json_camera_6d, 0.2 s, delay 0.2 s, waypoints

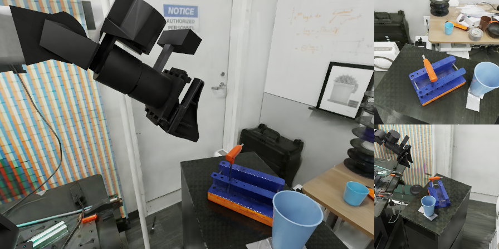R -1 16 391, 71 34 61, 51 35 -79, 48. Camera 458, -2 -91 -42
{"arm": {"position": [-0.001, 0.016, 0.391], "rotation": [0.484, -0.872, -0.077, 0.508, 0.351, -0.787], "gripper": 0.048}}

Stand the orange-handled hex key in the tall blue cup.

{"arm": {"position": [0.042, 0.058, 0.430], "rotation": [0.399, -0.917, 0.002, 0.694, 0.301, -0.654], "gripper": 0.046}}
